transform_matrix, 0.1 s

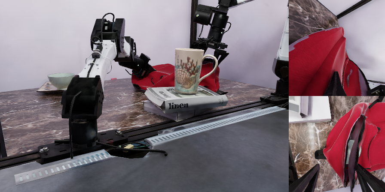R 225 -200 136, 17 17 -97, 98 8 18, 85. L 479 -101 81, 15 -93 -34, -31 -37 88, 0. Camera -552 563 269, 83 -49 -25, -51 -86 -1
right matrix: -0.110 0.980 0.168 0.225 0.982 0.081 0.169 -0.200 0.152 0.184 -0.971 0.136; gripper: 0.085
left matrix: 0.938 -0.312 0.149 0.479 0.026 -0.368 -0.929 -0.101 0.345 0.876 -0.337 0.081; gripper: 0.000

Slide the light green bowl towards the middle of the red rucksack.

right matrix: -0.087 0.977 0.194 0.228 0.988 0.060 0.140 -0.206 0.125 0.204 -0.971 0.142; gripper: 0.086
left matrix: 0.950 -0.276 0.144 0.476 0.023 -0.401 -0.916 -0.097 0.310 0.874 -0.375 0.073
